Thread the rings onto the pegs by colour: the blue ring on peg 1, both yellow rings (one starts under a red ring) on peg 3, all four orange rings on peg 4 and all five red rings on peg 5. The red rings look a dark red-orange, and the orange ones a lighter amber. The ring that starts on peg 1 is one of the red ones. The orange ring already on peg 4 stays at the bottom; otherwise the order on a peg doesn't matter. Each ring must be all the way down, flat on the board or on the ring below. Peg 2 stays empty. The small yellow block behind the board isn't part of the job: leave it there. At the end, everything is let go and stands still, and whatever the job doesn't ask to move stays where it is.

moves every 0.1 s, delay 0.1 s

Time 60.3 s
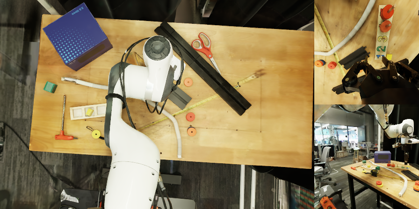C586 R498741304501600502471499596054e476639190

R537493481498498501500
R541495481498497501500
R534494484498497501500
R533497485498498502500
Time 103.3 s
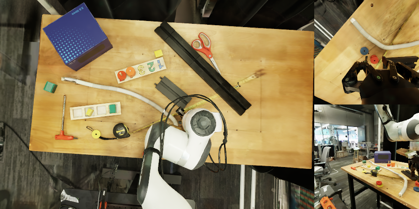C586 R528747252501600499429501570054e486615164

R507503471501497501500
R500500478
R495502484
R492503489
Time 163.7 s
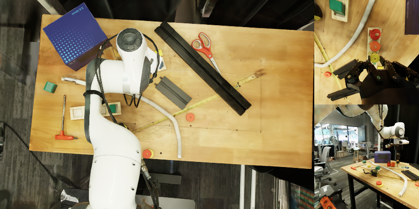C586 R478743308500600500469500595036e470643193

hold
R499501500
R499502500
R499502501
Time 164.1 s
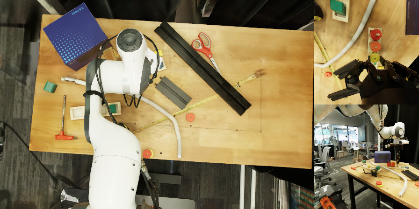C586 R478744308500600499469501595036e470643193

R499502501
R499502502
R499502502
R499502502
R499502502
R499502503
R500502503
R500502502
R500502502
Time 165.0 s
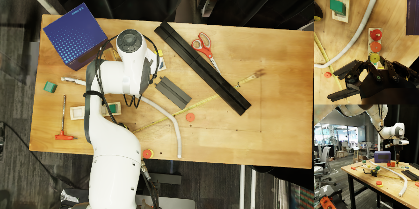C586 R478744308500600500469500595036e470643193

R500502501
R500502501
R500503501
R500503501
R500503501
R501503501
R501503501
R501503501
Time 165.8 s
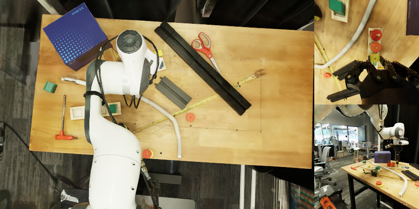C586 R478745308500600500469500595036e470643193

R501503501
R501502502
R501502501
hold
R501501502
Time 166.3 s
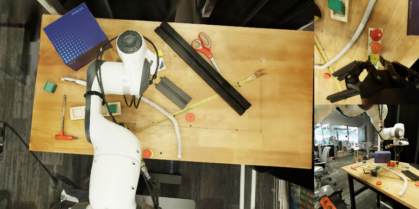C586 R478746308500600500469500595036e470643193

hold
R500501501
hold
R500501502
hold
R500502501
R500502501
R500503501
R500504501
R500506501
R500508501
R500511501
R500514501
R500514501
R500517501
R501520501
R501520501
R500500500
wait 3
R500498500e500499500
R500493500e500498499
R500490500e500498499
R500490500e500498499
R500491500
R500492499
R500493498
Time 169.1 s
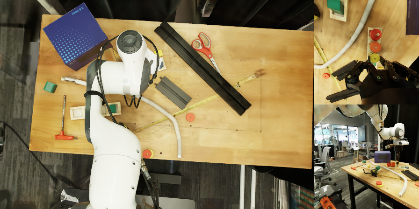C586 R478745308500600501469499595036e470643193

R500493498
R500493498
R500494497
R500495496
R500496495
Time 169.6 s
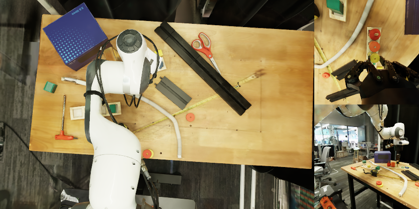C586 R478744309500600501469499595036e470643193

R500497496
R500498497
R500499498
hold
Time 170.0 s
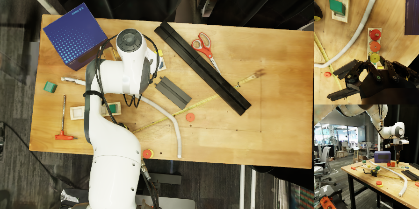C586 R478743308500600500469500595036e470643193

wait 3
R501501499
R501502499
R500502499
R500502500
R500503500
R500503500
R500503500
R500503500
R500503500
R500503501
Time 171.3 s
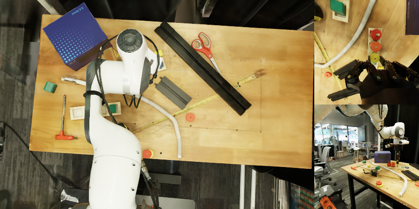C586 R478744308500600500470500595036e470643193

R500502502
R500502502
R500502502
R500502502
R500503503
R500503503
R500503503
R500503503
R500503503
R500503503
R500503503
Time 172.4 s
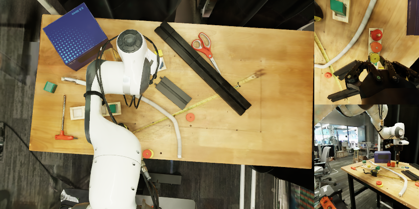C586 R478745307500600499469501595036e470643193

R500502502
R500502501
hold
hold
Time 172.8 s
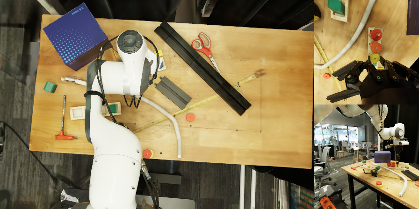C586 R478745308500600500469500595036e470643193

R500501500
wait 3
R500501500
R500501500
R500502500
hold
hold
R500502500
R500502500
R501503500
R501504500
R500505500
R500506500
R500505500
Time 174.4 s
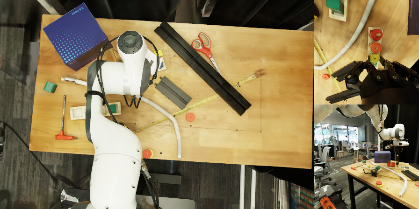C586 R478747308500600500469500595036e470644193

R501506500
R501506500
R501505500
R501506500
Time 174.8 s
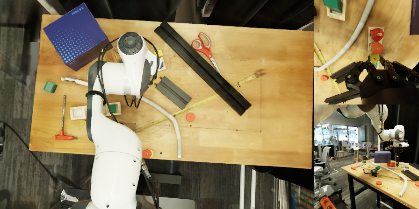C586 R478749308500600500469500595036e470645194

R501506500
R501505500
R501506500
R501506500
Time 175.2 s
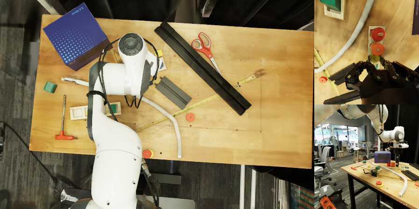C586 R478752308500600500469500595036e470646194

R501505500
R501504500
R501503500
R501502500
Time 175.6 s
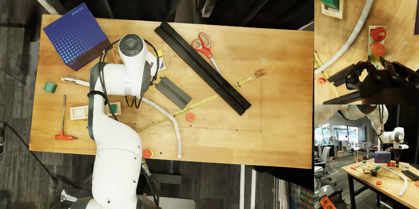C586 R478753308500600500469500595036e470647195

R501502500
R501502500
R501502500
R501502500
R501502500
R501502500
R501502500
R501500500500500500518
R501498500500500500518
R501488500500500500518
R501478500500500500512
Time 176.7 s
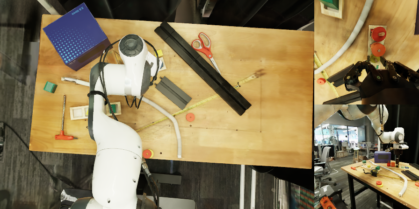C586 R478754308500600500469500595046e470647195

R500468500
R500459500
R505447493499508500500
R511438485498516500500
